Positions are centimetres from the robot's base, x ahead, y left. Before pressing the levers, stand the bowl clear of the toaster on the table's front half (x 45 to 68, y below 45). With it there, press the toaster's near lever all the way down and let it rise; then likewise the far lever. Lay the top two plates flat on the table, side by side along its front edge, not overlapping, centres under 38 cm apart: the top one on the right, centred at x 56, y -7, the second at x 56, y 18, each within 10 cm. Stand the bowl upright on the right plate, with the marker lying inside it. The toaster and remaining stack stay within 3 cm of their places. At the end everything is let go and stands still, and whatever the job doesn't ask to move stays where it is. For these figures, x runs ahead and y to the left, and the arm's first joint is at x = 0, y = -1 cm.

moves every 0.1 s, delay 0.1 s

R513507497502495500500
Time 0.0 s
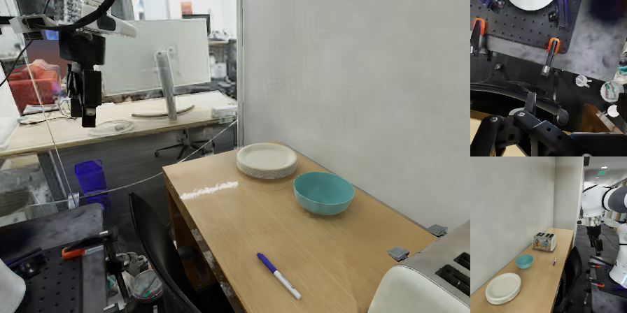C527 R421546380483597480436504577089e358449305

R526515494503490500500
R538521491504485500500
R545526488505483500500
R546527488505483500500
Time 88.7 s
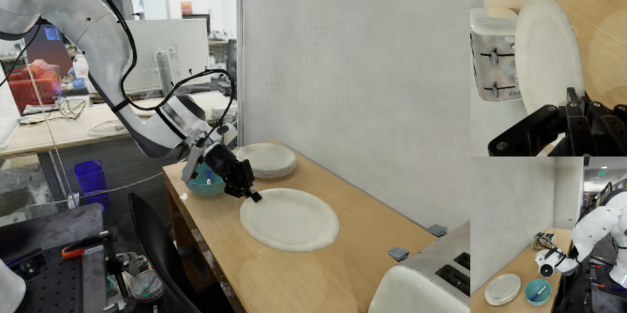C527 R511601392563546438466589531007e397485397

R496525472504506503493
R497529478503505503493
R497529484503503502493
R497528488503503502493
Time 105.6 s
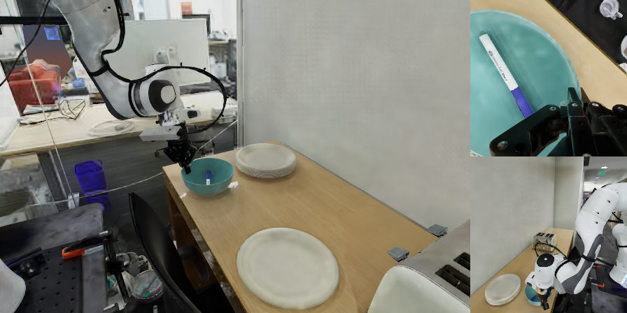C527 R456616454518598491410519539005e407470385

R521475468
R526480457499503500496
R520485464
R521487464
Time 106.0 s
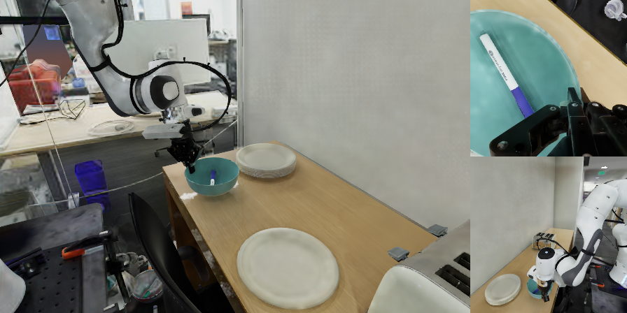C527 R462612447518598490412520543005e408467382

R521489465501499501496
R525489462
R521489469
R523489468501499500496
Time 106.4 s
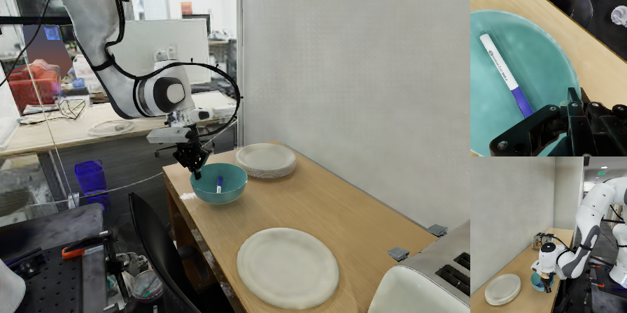C527 R468611436517598489413520545005e410464378

R523488466
R525488463501499500496
R521489470
R522489468
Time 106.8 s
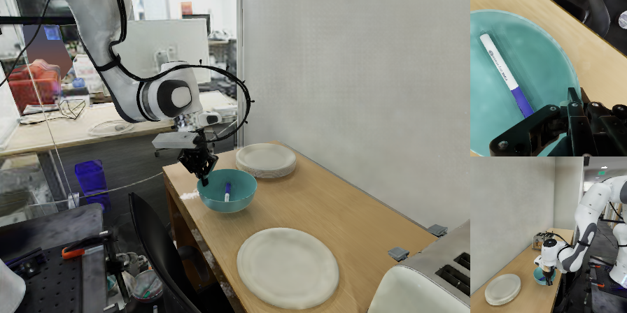C527 R475611426517598488414520547005e413462375

R524489467502499500496
R526489463
R522489470
R523488468501499500496
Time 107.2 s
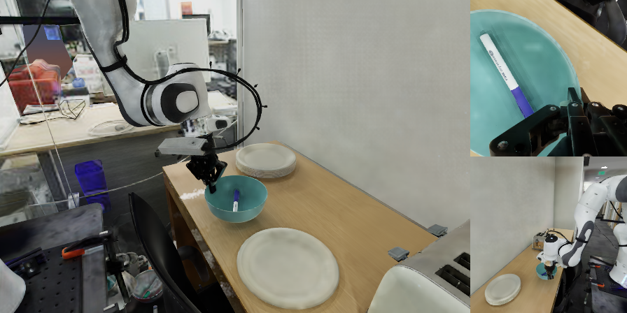C527 R481611416516598488415520549005e416460371

R524488467
R527488464501499500496
R522489471
R523489469
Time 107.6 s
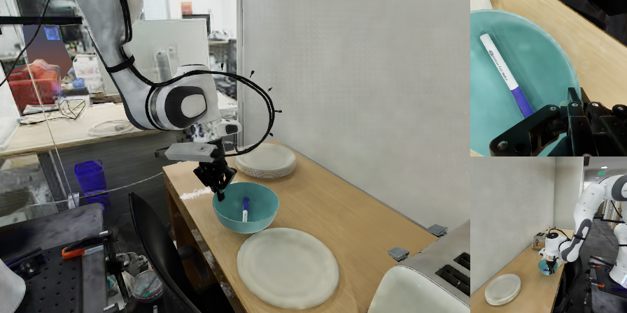C527 R488610406516598488416520550005e419459367

R524489468502499499496
R527489463
R523490470
R524489468501499499496
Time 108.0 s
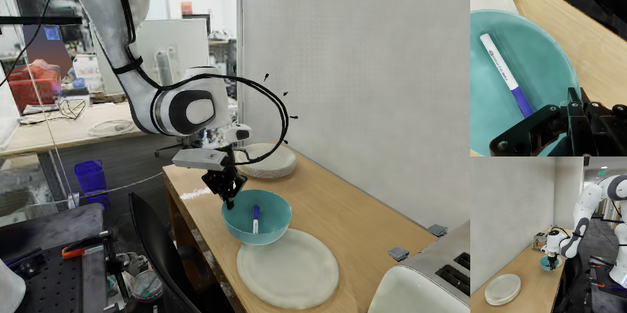C527 R494610397516598488417520552005e422459364

R525489468
R527489464501499500496
R523489471
R524492470
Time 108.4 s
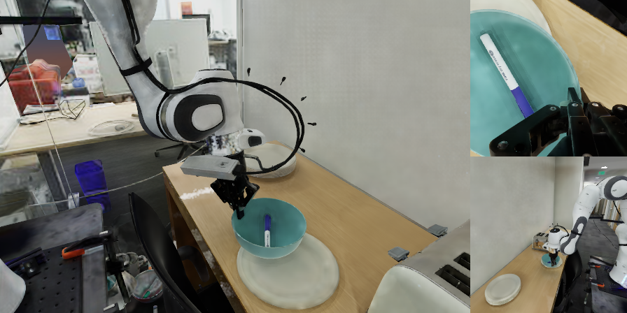C527 R500609386515598487418520554005e425458360

R522494473502499499496
R521496476
R518497480
R514504487
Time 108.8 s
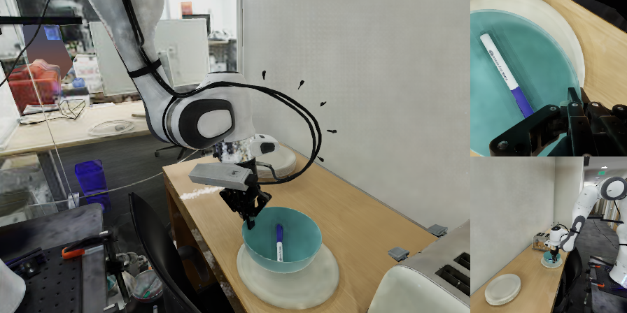C527 R506609377515598487419520555005e428458357

R510509494
R508512498
R507513501
R507510502
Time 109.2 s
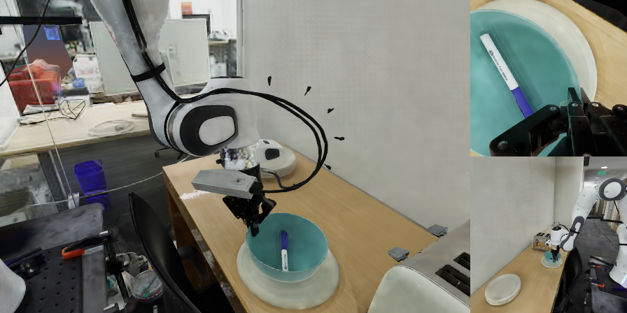C527 R507611374516598487419520555005e430459356

R508508502
R509508503
R509508503
R509510504
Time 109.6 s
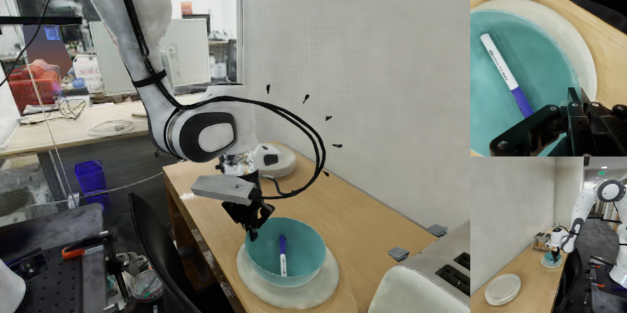C527 R507613374516598487419520555005e431461357

R510508504
R510505504
R511503504
R511503504
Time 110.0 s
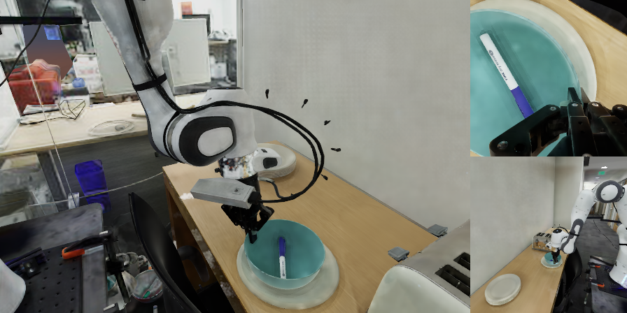C527 R507615374516598487418520554005e432462358

R511503504
R510503504
R509503503
R506503502
R504503501
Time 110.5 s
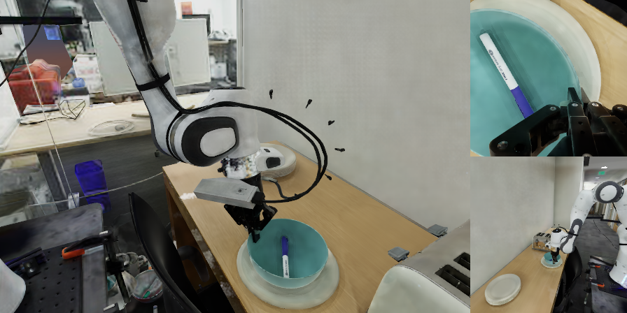C527 R508615374516598488418520554005e433462358

R503503501
R502503501
R501503501
R501503501
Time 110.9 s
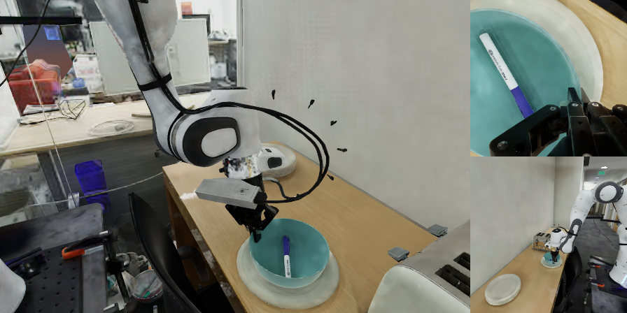C527 R509615374516598489418520554005e433462357

R500503501
R500503501
R500503500500500500534
R500503500500500500534
R500503500500500500532
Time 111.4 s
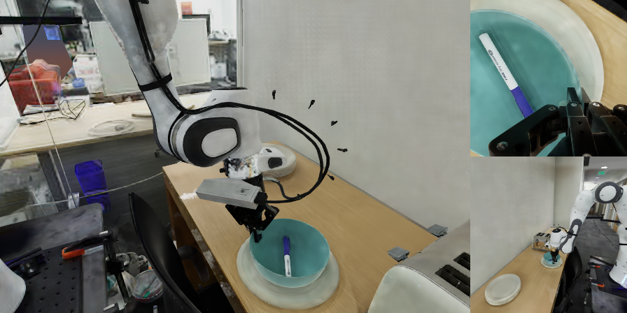C527 R509615374516598489418520554011e434463358

R500500500500501500522
R500497500500501500513
R500495500
R500495500
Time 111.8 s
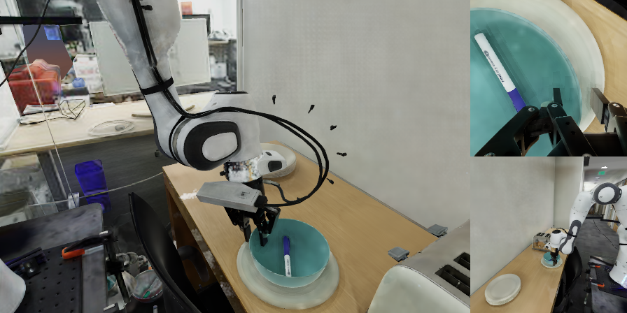C527 R509617375516598489418520554039e434464358

R499495499
R498496499
R498496499
R497496499
R497496499
R497497498
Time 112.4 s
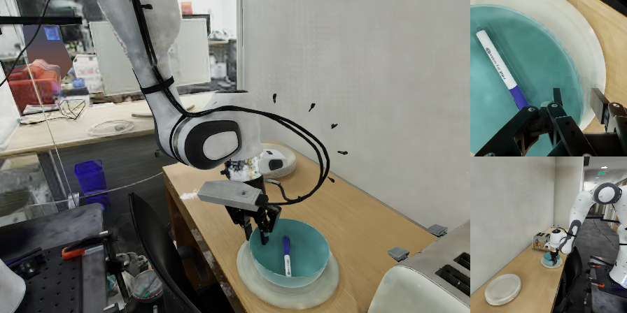C527 R510616375517598489418520554039e434464358

R494483499
R491470500
R493457509500500501500
R495449516502500500500
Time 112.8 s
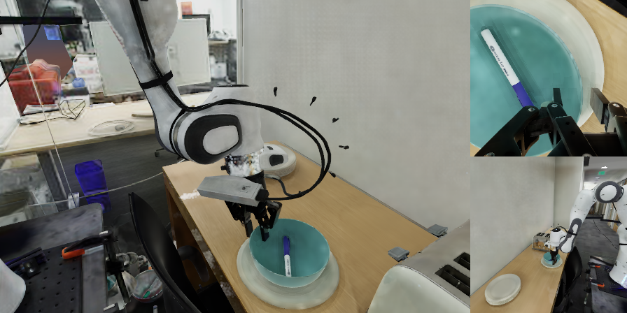C527 R510612376516598489418519554039e432461357

R501461528504500499500
R506476535505500498500
R510491541506500498500
R509502533504500499500
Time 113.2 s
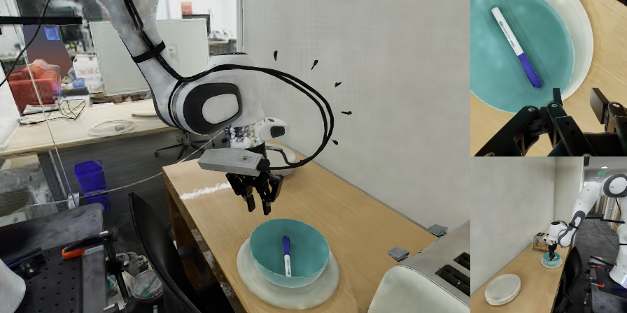C527 R511600383518598494419519555039e426455353

R514506535505500499500
R520508538505501498500
R525510544506500498500
R523511536505500498500
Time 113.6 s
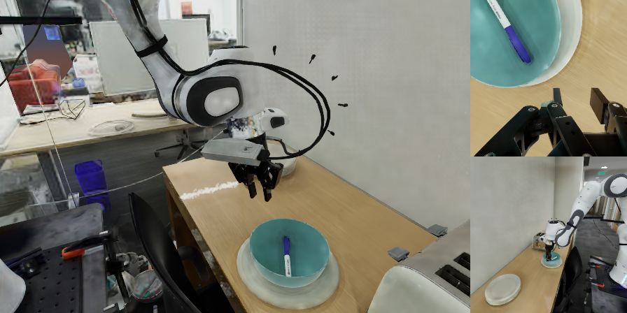C527 R513597393520598499419516557039e427456354

R524513538506500498500
R525513540506500497500
R528513546507500497500
R524513537506499497500
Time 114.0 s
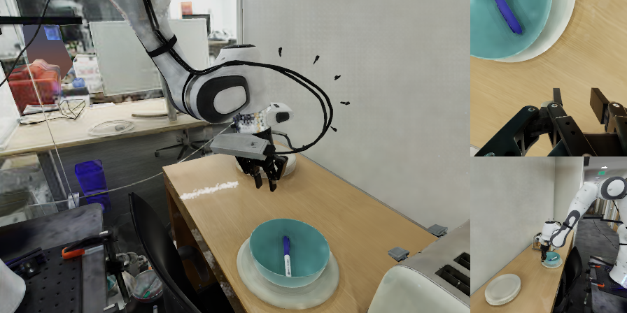C527 R518597404521598505420514558039e430459356

R525513539506499497500
R527514541507499496500
R529513547508499496500
R524514539507499496500
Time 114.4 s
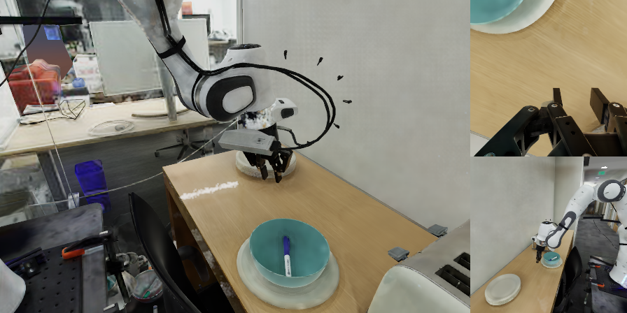C527 R523597414523597510420513559039e433463359

R525514540507499496500
R526514543507500496500
R528514548508500496500
R523514539507500497500
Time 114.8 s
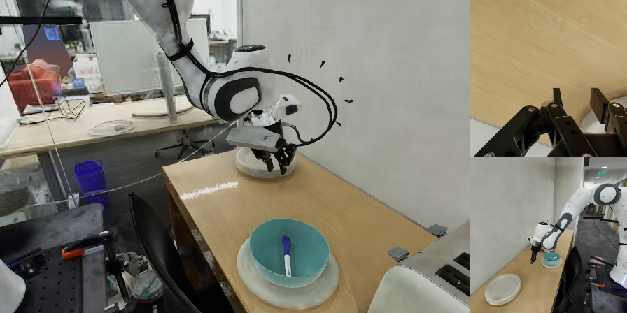C527 R528597424525595516421511560039e436467362

R524515541507500497500
R525515543508500496500
R528514548509500496500
R523515539507500497500
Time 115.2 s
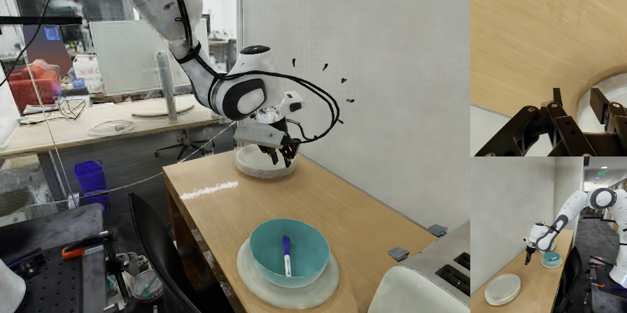C527 R533597435528594522421509560039e439472364

R524516541508501497500
R525516544508501496500
R526515548509501496500
R522516540507501497500
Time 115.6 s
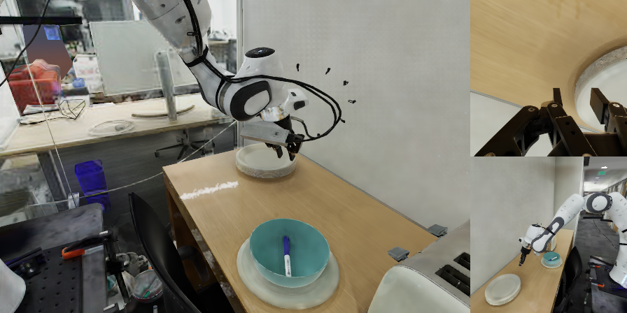C527 R538597445530591528421507560039e443478367

R521517538507501497500
R520517535507501497500
R518516534507501497500
R517515531506502498500
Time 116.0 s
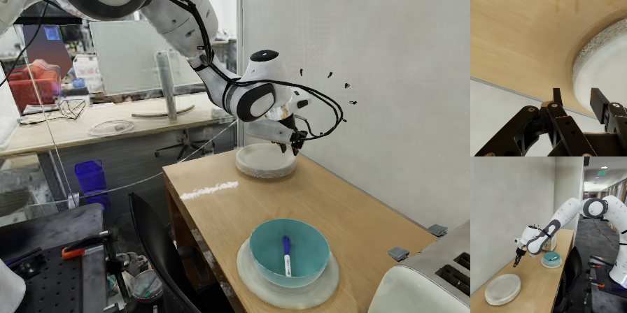C527 R543597454531589533421506560039e445485370

R515515527506502498500
R513515522505502498500
R510515519504501499500
R509515518504501499500
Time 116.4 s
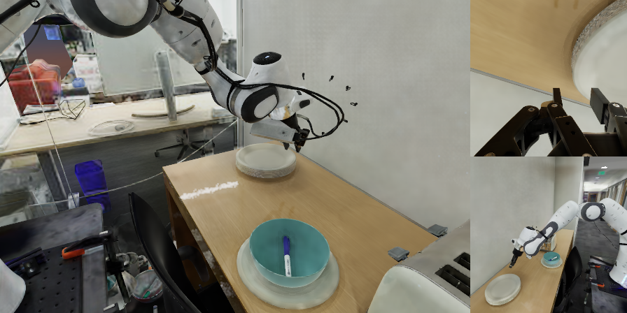C527 R546597460533587536421505561039e447490371

R508515517503501499500
R507515516503501499500
R507515515503501499500
R505516513
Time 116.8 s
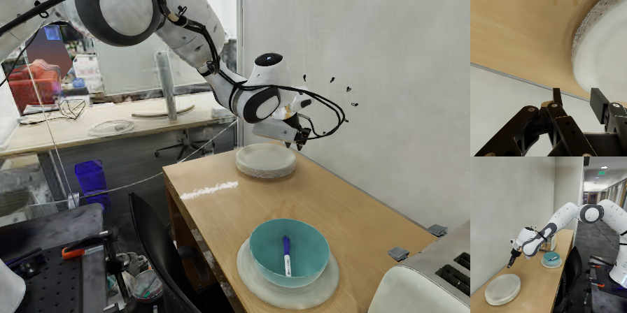C527 R548597463534586538421504561039e448492372

R503516510
R502515508
R501515507
R501514507
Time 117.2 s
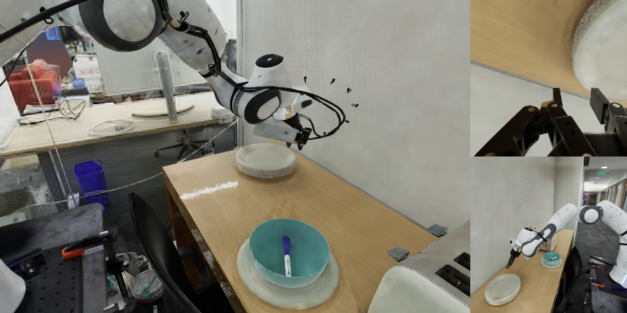C527 R549597465534586538421504561039e448494373

R501515506
R501513506
R502510504
R502504503
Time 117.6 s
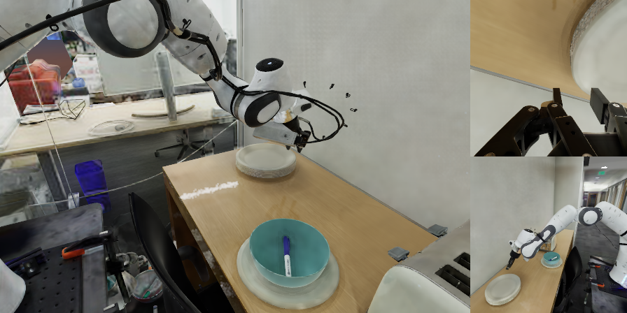C527 R548600465534586539421503562039e449496373

R501500502
R500497501
R500497500
R499498499
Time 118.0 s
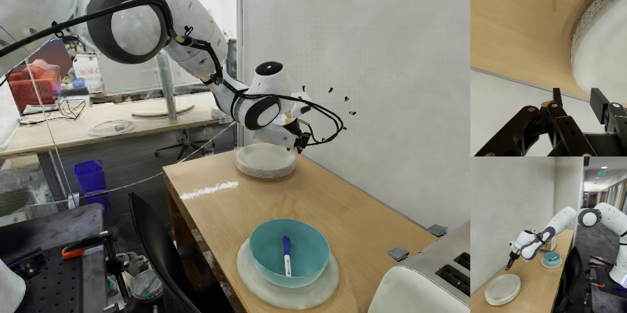C527 R549601467534585539422503562039e449498374

R499499498
R499499498
R499499498
R499499498
R499499498
R499499498
R499499498
R499499498
R499499498
R499499498
R499499498
R499500498
R498500498
R498500498
R498500498
R498500498
R499500499
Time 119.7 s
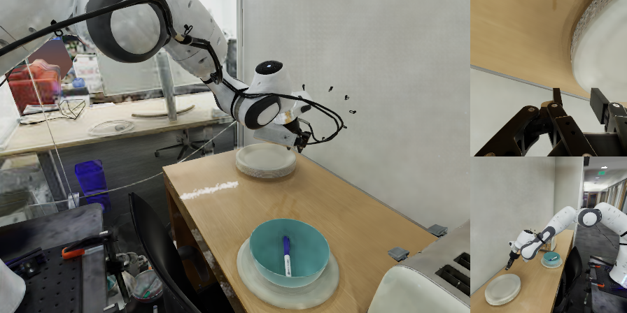C527 R549601466535585539422503562039e449498374

R499500499
hold
hold
R503511497500500500462
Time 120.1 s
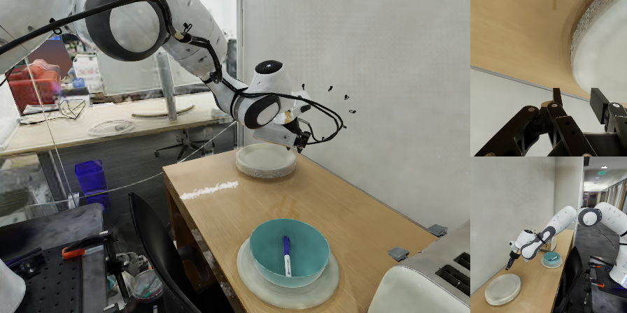C527 R549601466534585539421503562039e449498374

R506519495500500500462
R509524495500500500465
R510522497501500500475
R510522500501500499485
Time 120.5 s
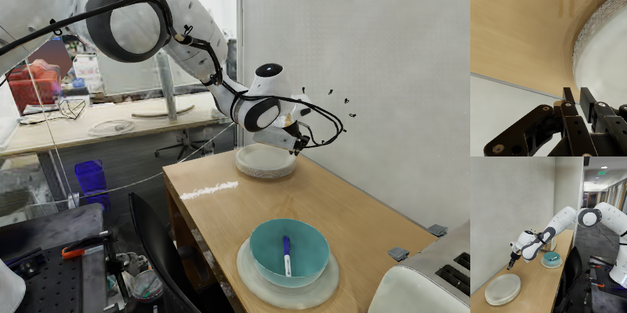C527 R548604464534586538422503562011e449498373

R511520503502499498495
R511518506502499498500
R512516507503499497500
R513513507503499497500
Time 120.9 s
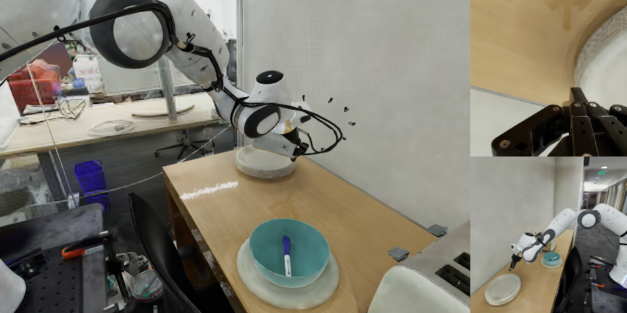C527 R548609462533587537422503563000e450500373

R513513508503499497500
R512513508503499497500
R512514508503499497500
R512512508503499497500
